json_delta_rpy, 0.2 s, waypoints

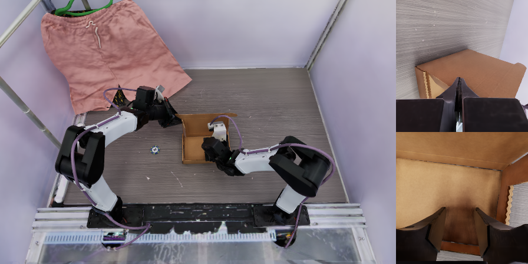R 272 -72 21, 77 14 -62, 16 -99 -1, 44. L 358 59 121, 42 -69 -59, 7 -63 78, 0. Camera -170 -9 944, 50 0 -87, -1 -100 -1

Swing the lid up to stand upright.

{"right": {"position": {"x": -4.4, "y": -4.0, "z": -4.9}, "rotation": {"roll": -2.2, "pitch": 3.4, "yaw": 0.0}}, "left": {"position": {"x": 5.0, "y": 15.9, "z": -1.7}, "rotation": {"roll": 0.0, "pitch": 0.1, "yaw": -0.9}}}
